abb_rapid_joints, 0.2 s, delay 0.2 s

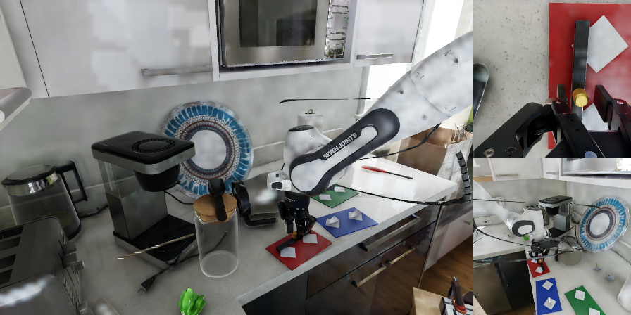R joints -23 1 9 -134 0 137 -82, 491 -130 35, 0 -1 -100, -92 39 0, 35. Camera 281 533 576, 49 -78 -38, -85 -52 -3
MoveAbsJ [-23.5,1.5,8.8,-134.4,0.2,137.1,-82.3], vmax, fine, tool0;
g_MoveTo 35.0;

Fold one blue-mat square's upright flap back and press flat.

MoveAbsJ [-24.0,-2.4,7.8,-133.4,1.3,132.1,-76.5], vmax, fine, tool0;
g_MoveTo 39.8;
